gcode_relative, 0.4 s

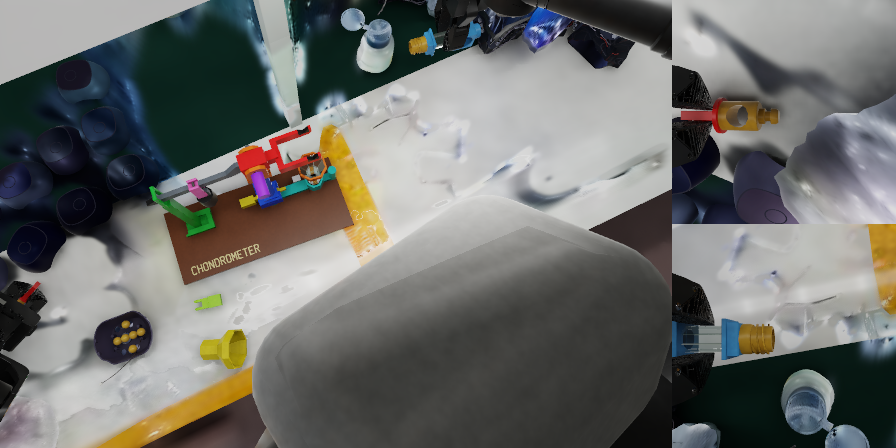R 535 -316 157, 0 -2 -100, 100 -8 0, 24. L 383 564 21, 48 16 -86, 74 45 50, 8. Camera 145 34 873, 19 -7 -98, -34 -94 0

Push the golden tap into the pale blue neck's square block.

T1 G91 G1 X0.0 Y0.0 Z0.0 A0.0 B0.0 C0.0 S0.0
T2 G91 G1 X-1.5 Y1.0 Z48.7 A0.0 B0.1 C0.1 S0.0
